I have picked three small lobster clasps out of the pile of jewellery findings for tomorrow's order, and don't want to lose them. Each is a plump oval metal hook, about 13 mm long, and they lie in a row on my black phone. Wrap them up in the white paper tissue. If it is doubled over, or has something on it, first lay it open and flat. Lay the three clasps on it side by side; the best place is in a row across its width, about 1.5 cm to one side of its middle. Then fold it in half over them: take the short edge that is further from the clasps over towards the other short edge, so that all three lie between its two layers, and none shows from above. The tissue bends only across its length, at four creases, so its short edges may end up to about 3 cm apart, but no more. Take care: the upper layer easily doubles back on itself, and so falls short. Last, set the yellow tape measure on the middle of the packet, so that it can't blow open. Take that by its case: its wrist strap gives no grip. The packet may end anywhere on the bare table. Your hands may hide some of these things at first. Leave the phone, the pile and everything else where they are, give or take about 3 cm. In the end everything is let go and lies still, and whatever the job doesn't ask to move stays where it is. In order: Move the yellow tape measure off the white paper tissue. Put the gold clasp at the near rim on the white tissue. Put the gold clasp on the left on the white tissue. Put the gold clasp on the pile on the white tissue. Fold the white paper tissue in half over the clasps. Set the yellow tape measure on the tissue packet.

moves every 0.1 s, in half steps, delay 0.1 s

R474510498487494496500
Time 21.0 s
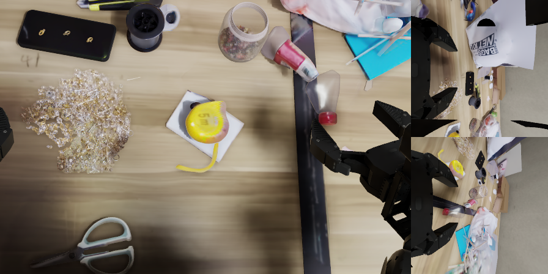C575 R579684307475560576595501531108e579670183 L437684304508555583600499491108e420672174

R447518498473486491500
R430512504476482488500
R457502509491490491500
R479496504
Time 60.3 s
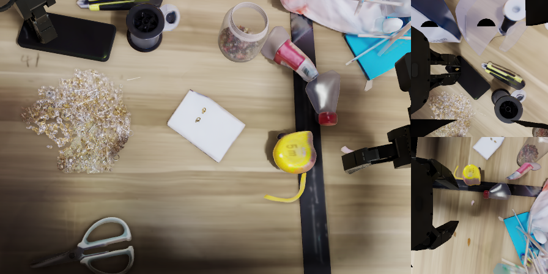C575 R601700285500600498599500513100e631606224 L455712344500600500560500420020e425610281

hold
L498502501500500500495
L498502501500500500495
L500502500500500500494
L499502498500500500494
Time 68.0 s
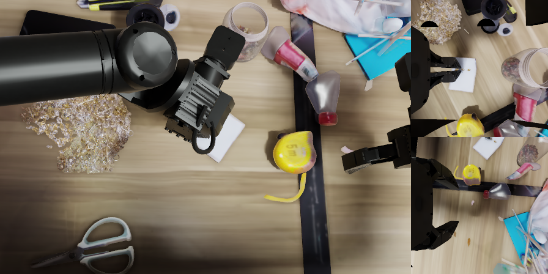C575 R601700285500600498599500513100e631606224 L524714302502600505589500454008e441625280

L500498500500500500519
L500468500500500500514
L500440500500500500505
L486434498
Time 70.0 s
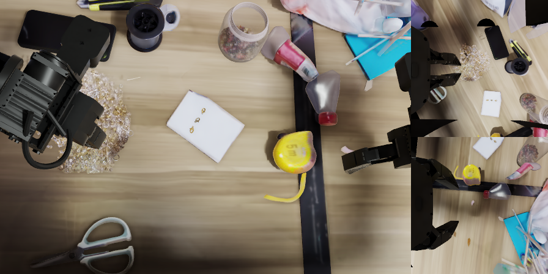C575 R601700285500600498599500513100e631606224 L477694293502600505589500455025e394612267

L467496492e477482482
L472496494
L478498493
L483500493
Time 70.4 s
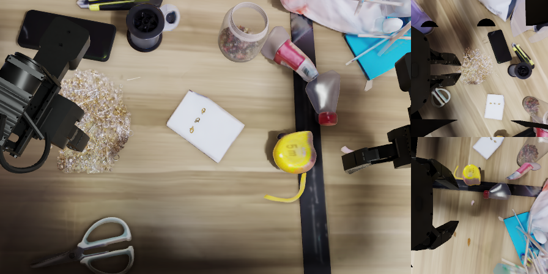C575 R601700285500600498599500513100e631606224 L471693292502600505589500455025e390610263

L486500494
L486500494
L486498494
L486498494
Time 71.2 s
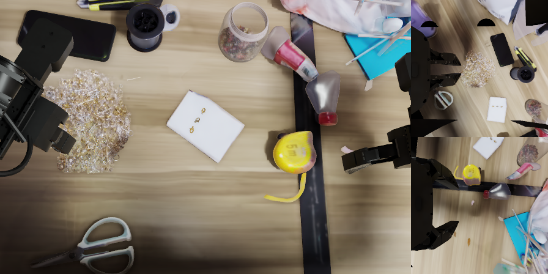C575 R601700285500600498599500513100e631606225 L466693290502600505589500455025e387609260

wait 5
R471500506500510500460
R443502511502520499460
R425506507501522502460
R454506499498512501460
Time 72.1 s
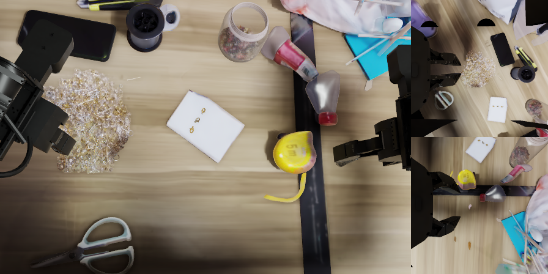C575 R594700288500600500600500503069e631607226 L466693290502600505589500454025e387609260

R458504501498512501462
R442502510500520500473
R425504507498520501486
R455504501498510501495
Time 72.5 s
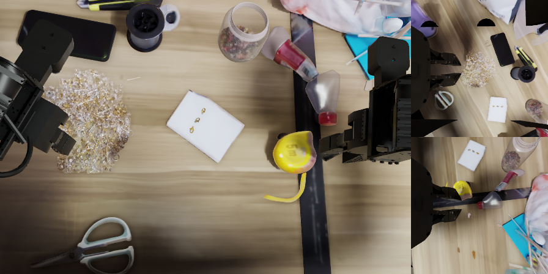C575 R583700290500600500599500489027e630608230 L466693290502600505589500454025e387609260

R456504502498512501500
R442504510499522498500
R425504507498520501500
R454504499498510501500
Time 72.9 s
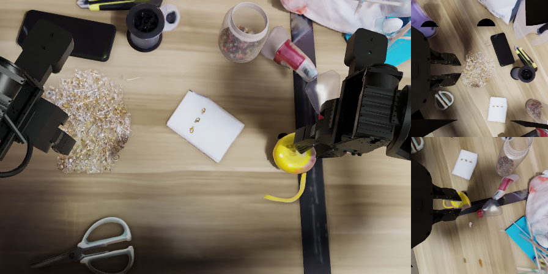C575 R572700292500600500597500476024e627611236 L466693290502600505589500454025e387609260

R456504502500512500500
R441502508500520500500
R424502505498520501500
R454504503498512501500e482524527
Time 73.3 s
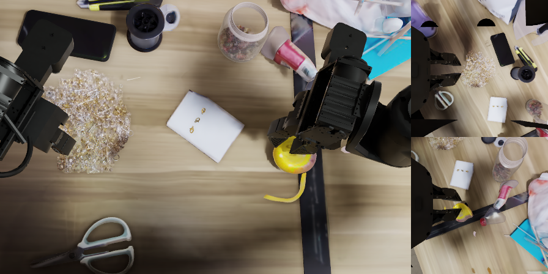C575 R561700294500600500593500464024e624614243 L466693290502600505589500454025e387609260

R454504503498512501500e481526528
R442502510500520500500
R424500510501520502500
R453500504500510500500
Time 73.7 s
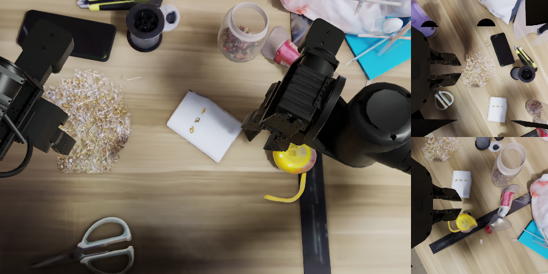C575 R550701296500600500588500452024e619619250 L466693290502600505589500454025e387609260

R465516502500508500500
R465528507500512500500
R470524499498508501500
R489526497e489498514
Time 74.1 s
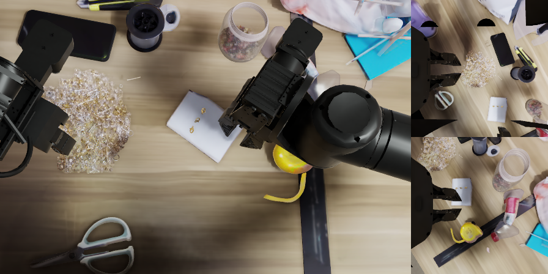C575 R541703297499600500584501445024e613623256 L466693290502600505589500454025e387609260

R499530498e494492510
R504526498
R503520501
R503518501
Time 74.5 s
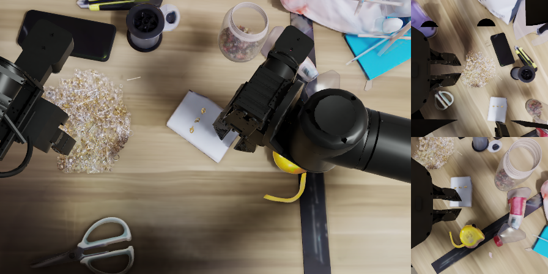C575 R541708297499600500583501445024e612623258 L466693290502600505589500454025e387609260

R501518497
R500516496
R501516497e495494507
R501516497e496492509
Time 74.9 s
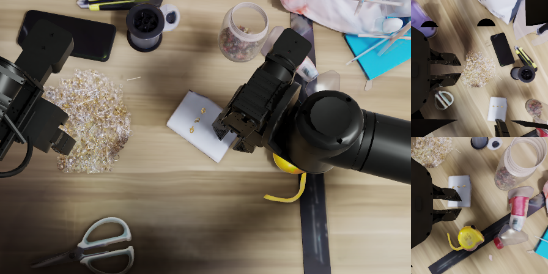C575 R541711297499600500583501445024e612624258 L466693290502600505589500454025e387609260

R503510501
R503504501
R500502500
hold
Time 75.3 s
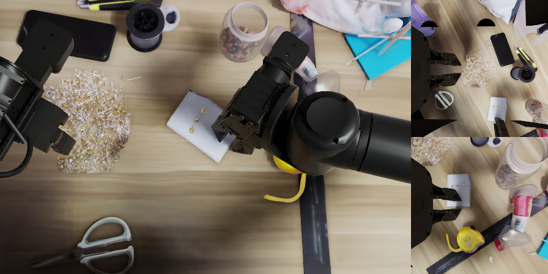C575 R541713297499600500583501445024e611623259 L466693290502600505589500454025e387609260

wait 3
R500500500500500500476
R500500500500500500476
R500500500500500500485
R500500500500500500492
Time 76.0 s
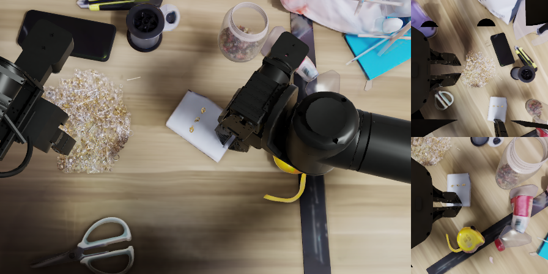C575 R541713297499600500583501445008e611623259 L466693290502600505589500454025e387609260

R500500500500500500492
R500500500500500500492
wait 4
R497480504
R492460506
R483448515
R480450517
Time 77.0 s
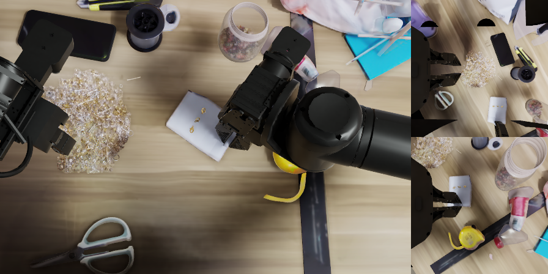C575 R540709297500600499583500444008e611622260 L466693290502600505589500454025e387609260

R475458517
R475466517
R477478516
R480486517
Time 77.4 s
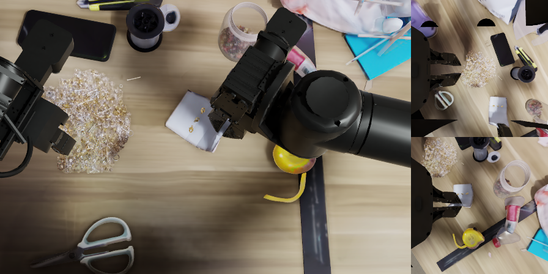C575 R535701300499600500583500445008e608620263 L466693290502600505589500454025e387609260

R479492515e480488522
R480496517e480488522
R481500516
R481506515
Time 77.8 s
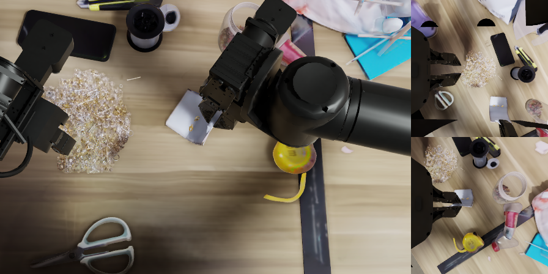C575 R531700304499600500583501445008e604618267 L466693290502600505589500454025e387609260

R480510513
R481512512
R482514509
R484516508
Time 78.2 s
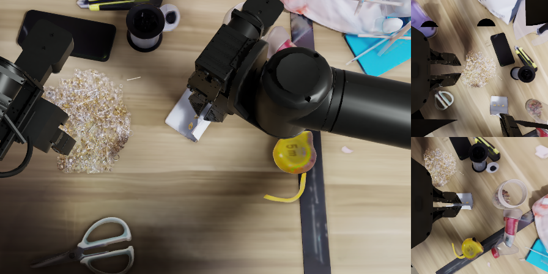C575 R527701307499600500583501445008e600619270 L466693290502600505589500454025e387609260

R482516509
R482516509
R480514510
R481512512
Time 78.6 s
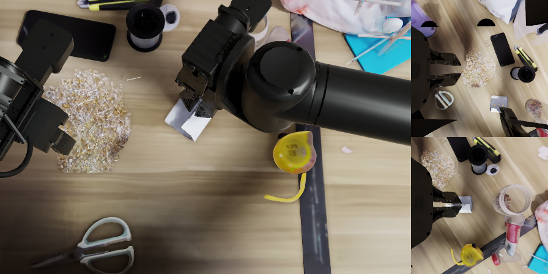C575 R524704309499600500583501444008e596621272 L466693290502600505589500454025e387609260

R480512510
R482514509
R487516505
R490518503
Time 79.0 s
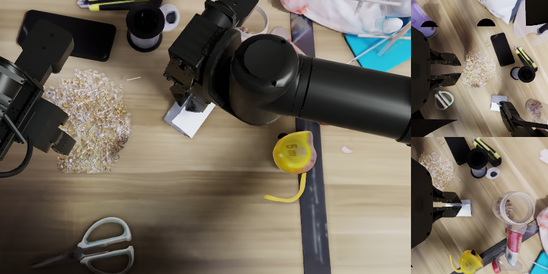C575 R520706312499600500583501444008e592622275 L466693290502600505589500454025e387609260

R494516501
R496514500
R496514500
R496516500
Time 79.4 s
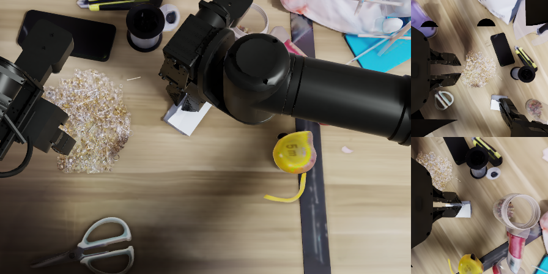C575 R519709313499600500583501444008e590623275 L466693290502600505589500454025e387609260

R496514500
R497510499
R499504498
hold
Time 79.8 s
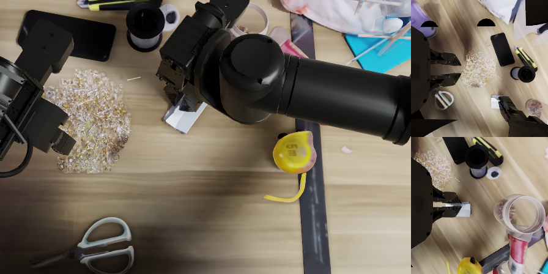C575 R518711313499600500583501444008e589624276 L466693290502600505589500454025e387609260

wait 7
R500500500500500500517
R500498500500500500516
R500474500500500500513
R500448500500500500505
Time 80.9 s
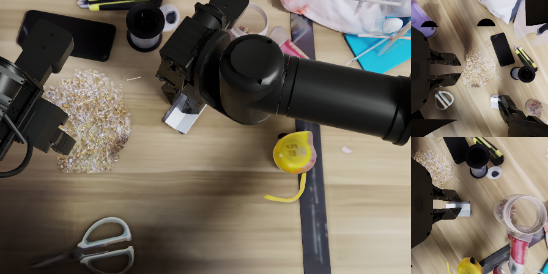C575 R518710313500600499583500445021e590623275 L466693290502600505589500454025e387609260

R512436501
R525440496
R521466496
R505486502
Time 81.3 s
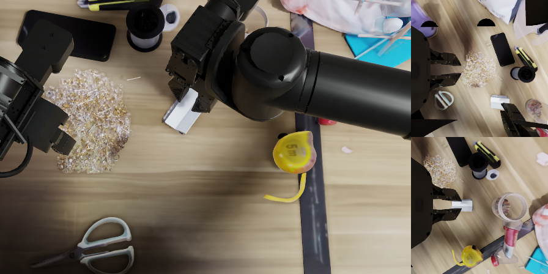C575 R521700311500600500583500445023e594620274 L466693290502600505589500454025e387609260

R498496501
R498496501
R498496501
hold
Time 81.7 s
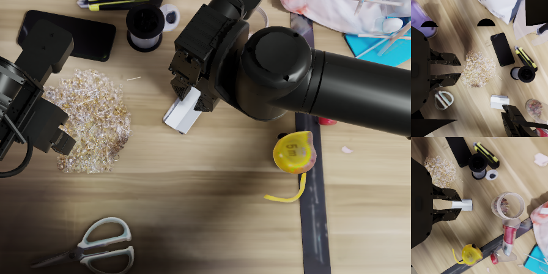C575 R522699311499600500583500445023e594619274 L466693290502600505589500454025e387609260

hold
hold
hold
hold
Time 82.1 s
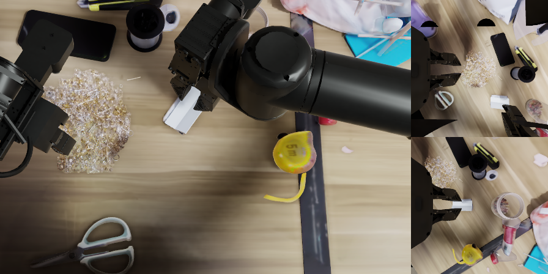C575 R522699312499600500583500445023e594619274 L466693290502600505589500454025e387609260

hold
hold
hold
hold
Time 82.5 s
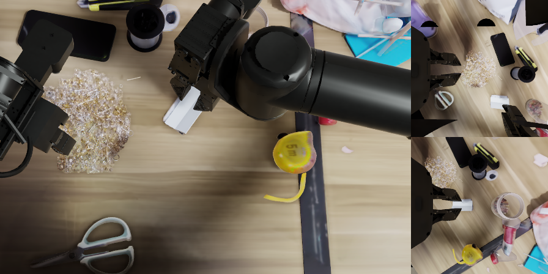C575 R521699312499600500583501445023e594619274 L466693290502600505589500454025e387609260

hold
hold
hold
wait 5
R528502490500492500540
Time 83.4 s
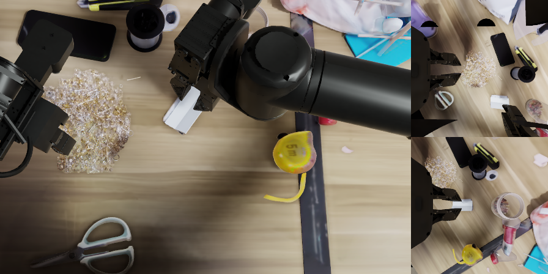C575 R521699312499600500583501445023e595619274 L466693290502600505589500454025e387609260

R556504478500486500540
R567508477499488498540
R565508473499486498540
R567508472500484500537
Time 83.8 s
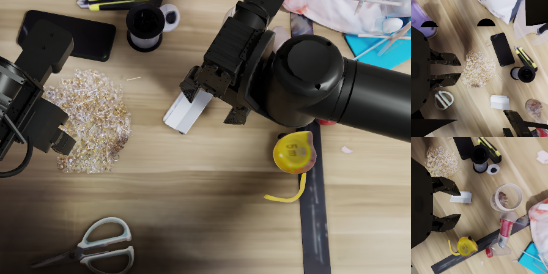C575 R531700307499600499588500452069e603617268 L466693290502600505589500454025e387609260

R565508473500486500525
R565508473500486500512
R567508472500486500500
R567508472499488498500
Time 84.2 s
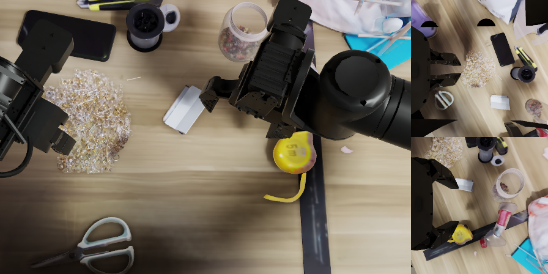C575 R544701302499600500593501463100e613615259 L466693290502600505589500454025e387609260

R565508473499486498500
R565508473500486500500
R561508475500488500500
R538504483499492498500
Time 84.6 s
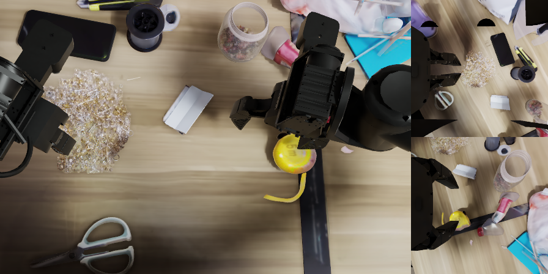C575 R557702297499600500596501473100e621613250 L466693290502600505589500454025e387609260

R529504487500494500500
R531504486500492500500
R533506485
R524504490500496500500
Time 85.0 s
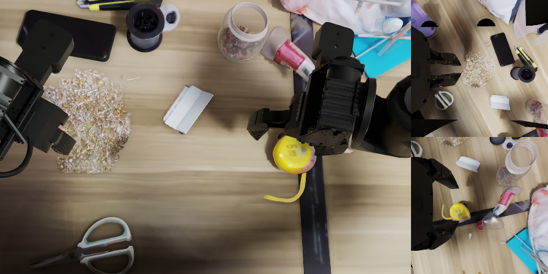C575 R563702294500600500598500478100e624611244 L466693290502600505589500454025e387609260

R520504490
R518504491500496500500
R516504492
R514502493499498498500
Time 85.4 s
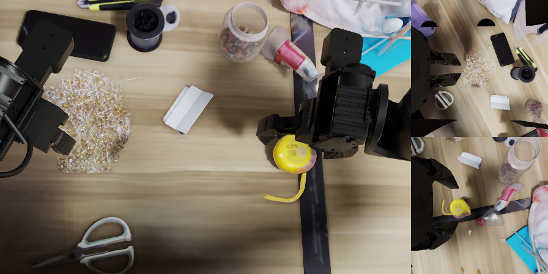C575 R567703292499600500598501481100e626611241 L466693290502600505589500454025e387609260

R515502494499496498500
R515504494
R512504496
R505504497
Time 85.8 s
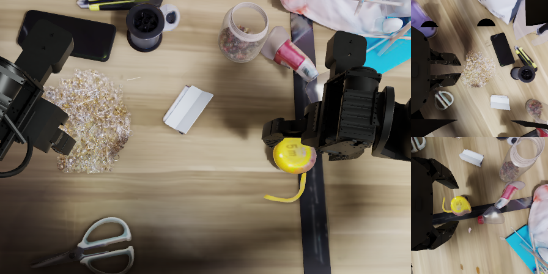C575 R569703292500600500599500483100e626610239 L466693290502600505589500454025e387609260

R503502496
R503502496
R504502498
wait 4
R500516500
R500530500
R500522496
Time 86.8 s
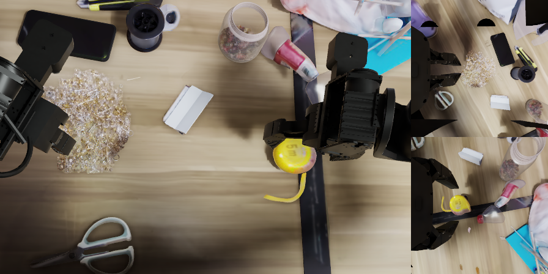C575 R570705292500600500599500483100e626610239 L466693290502600505589500454025e387609260

R500520496
R499522498
R500524496
R498514496
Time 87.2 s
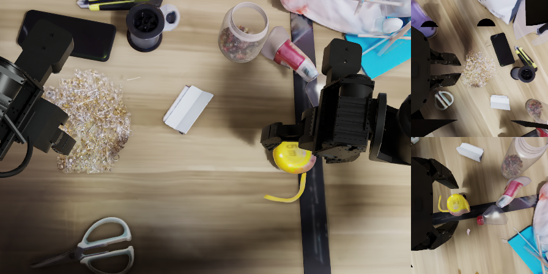C575 R570709291500600500599500483100e626612240 L466693290502600505589500454025e387609260

R499512498
R499514498
R500516496
R498516496
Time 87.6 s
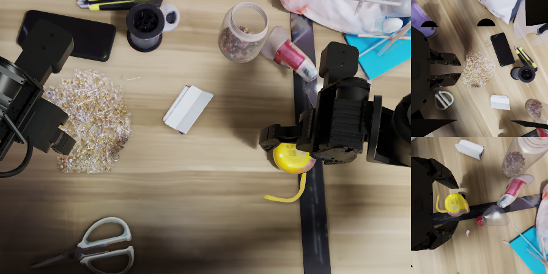C575 R570711291500600500599500483100e625612241 L466693290502600505589500454025e387609260

R499516498
R499512498
R501506497
hold
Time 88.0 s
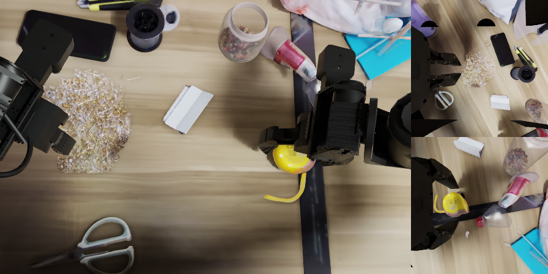C575 R570714291500600500599500483100e625613241 L466693290502600505589500454025e387609260

hold
hold
R499502498498500501460
R499500498500500500460
R499500498500500500461
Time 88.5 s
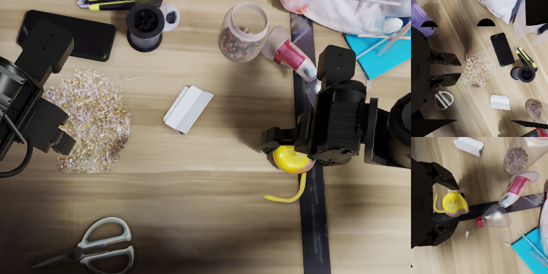C575 R570714291500600500599500483087e625613241 L466693290502600505589500454025e387609260

R499500498500500500477
R500500500500500500477
R500500500500500500477
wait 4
R500470500
R500440500
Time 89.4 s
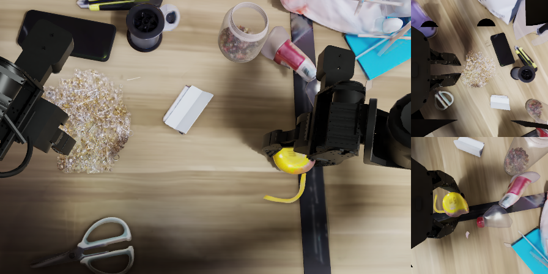C575 R570713290500600499599500483079e625613241 L466693290502600505589500454025e387609260

R491430514
R486436516
R462456522
R442470532
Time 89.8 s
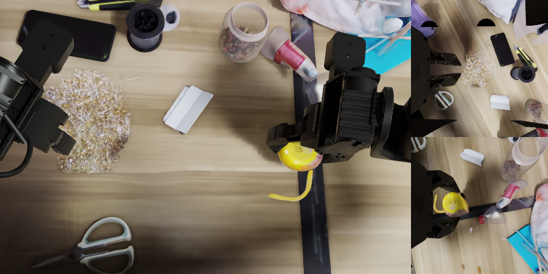C575 R568702291501600498598499482079e626610241 L466693290502600505589500454025e387609260

R449482524
R452490525
R441496530
R435496531
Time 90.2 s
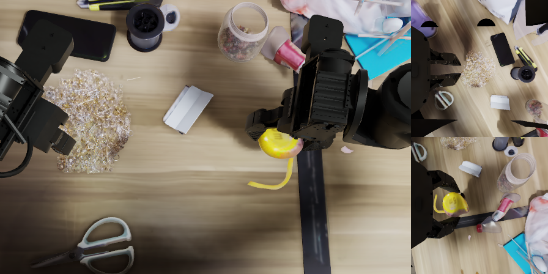C575 R557699296500600499598499483079e621611249 L466693290502600505589500454025e387609260

R437496530
R433496532
R434496529
R436496529
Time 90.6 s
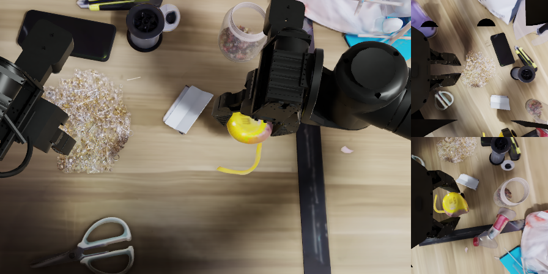C575 R544699302500600499599500483079e613613260 L466693290502600505589500454025e387609260

R432496530
R434498529
R436498529
R434500529
